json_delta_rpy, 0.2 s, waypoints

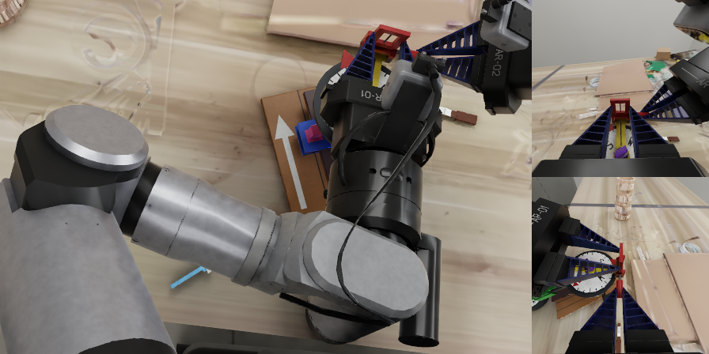R 400 -13 182, 10 76 -64, 99 -10 4, 11. L 396 38 211, 96 -11 -24, -12 -99 -4, 33. Camera 126 220 847, 17 -10 -98, 9 -99 12

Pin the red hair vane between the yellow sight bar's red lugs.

{"right": {"position": {"x": 0.0, "y": 3.3, "z": 0.0}, "rotation": {"roll": 0.0, "pitch": 0.1, "yaw": 0.0}, "grip": 0.00}, "left": {"grip": 0.00}}
